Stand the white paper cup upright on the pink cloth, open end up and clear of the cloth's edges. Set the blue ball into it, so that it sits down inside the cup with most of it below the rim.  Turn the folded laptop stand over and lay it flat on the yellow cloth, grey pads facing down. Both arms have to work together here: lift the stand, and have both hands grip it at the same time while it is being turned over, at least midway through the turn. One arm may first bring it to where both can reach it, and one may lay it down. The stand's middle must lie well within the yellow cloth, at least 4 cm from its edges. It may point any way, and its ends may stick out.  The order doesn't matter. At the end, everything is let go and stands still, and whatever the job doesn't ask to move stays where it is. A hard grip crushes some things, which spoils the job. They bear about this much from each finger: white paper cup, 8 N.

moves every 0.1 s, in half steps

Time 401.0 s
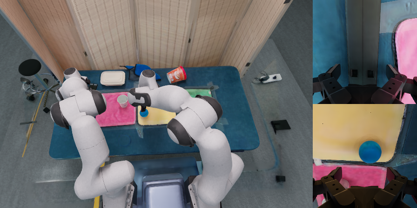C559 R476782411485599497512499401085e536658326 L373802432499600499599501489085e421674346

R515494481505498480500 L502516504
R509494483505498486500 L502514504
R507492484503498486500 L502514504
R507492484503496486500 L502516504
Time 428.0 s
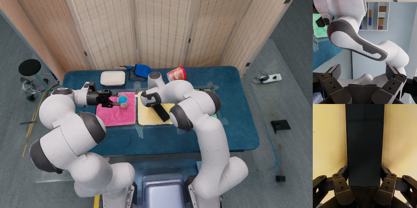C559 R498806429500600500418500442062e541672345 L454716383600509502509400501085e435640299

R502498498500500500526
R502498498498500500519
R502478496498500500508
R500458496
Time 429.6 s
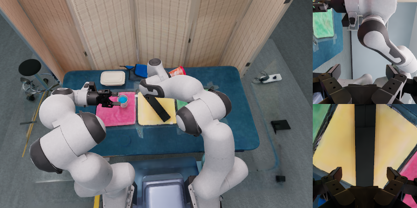C559 R498779430499600500418500443085e546660335 L454716383600509502509400501085e435640299

R503494490
R500492494
R500492496
R500492496
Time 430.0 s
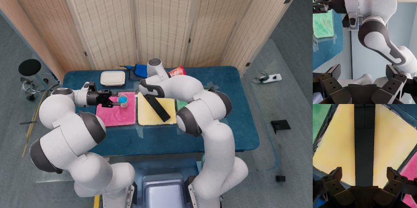C559 R498778429500600499418499442085e546660335 L454716383600509502509400501085e435640299

R502496498
hold
hold
hold
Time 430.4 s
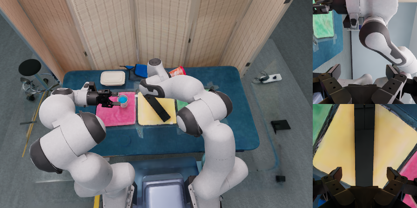C559 R498777429500600499418499442085e546659335 L454716383600509502509400501085e435640299

hold
hold
hold
hold
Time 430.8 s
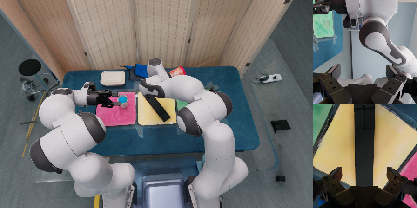C559 R498778428500600499418500442085e546659335 L454716383600509502509400501085e435640299

hold
hold
hold
hold
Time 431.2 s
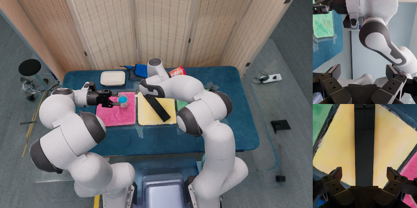C559 R498778428500600499418500442085e546659335 L454716383600509502509400501085e435640299

hold
hold
hold
hold
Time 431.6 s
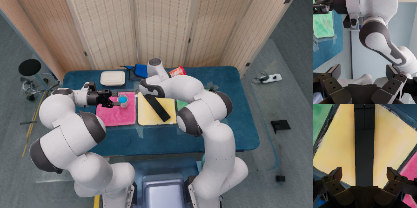C559 R498778428500600499418500442085e546659335 L454716383600509502509400501085e435640299

done
